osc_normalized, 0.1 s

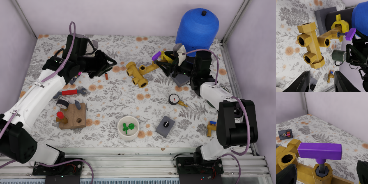R 418 -146 232, 59 78 -19, 79 -61 -2, 67. L 345 77 281, 45 -67 -59, 11 -61 78, 30. Camera -161 4 956, 49 -4 -87, -1 -100 4

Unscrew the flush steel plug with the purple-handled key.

[-0.002, -0.016, 0.017, -0.014, 0.042, -0.110, -0.47, -0.008, 0.001, 0.010, -0.005, -0.006, -0.005, 0.35]
